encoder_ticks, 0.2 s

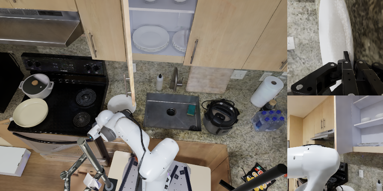R joints 57 84 1 -72 -93 114 66, 513 425 59, 87 -33 -37, -34 13 -93, 6. Camera -340 19 1637, 57 10 -82, 18 -98 0
2700,3002,2057,1232,995,3341,2795,6

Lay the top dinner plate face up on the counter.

2685,3065,2066,1316,1001,3363,2762,19
